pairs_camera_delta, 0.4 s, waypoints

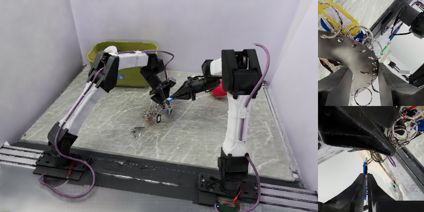R 60 -41 943, -91 27 31, 37 87 31, 4. L 30 -10 986, 61 79 -7, 61 -52 -60, 29. Camera 705, 0 -78 -62

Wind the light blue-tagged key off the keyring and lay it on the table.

R: position x=-1 y=-4 z=-5 rotation rx=+0.1 ry=-1.4 rz=+0.9 grip=-4 | L: position x=+3 y=-6 z=-4 rotation rx=+1.0 ry=+0.5 rz=-0.7 grip=-19
